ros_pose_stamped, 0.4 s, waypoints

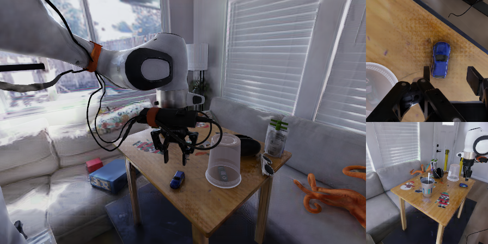R 425 -116 82, -7 -7 -99, -49 87 -3, 54. Camera 126 -458 399, 65 66 -39, 71 -71 -2
pose: {position: {x: 0.4249, y: -0.1156, z: 0.0824}, orientation: {x: 0.255, y: -0.966, z: 0.025, w: 0.043}}
gripper: {position: 0.0538}

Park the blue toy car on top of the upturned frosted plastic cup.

pose: {position: {x: 0.4258, y: -0.1184, z: 0.0165}, orientation: {x: 0.209, y: -0.978, z: -0.002, w: 0.000}}
gripper: {position: 0.0543}
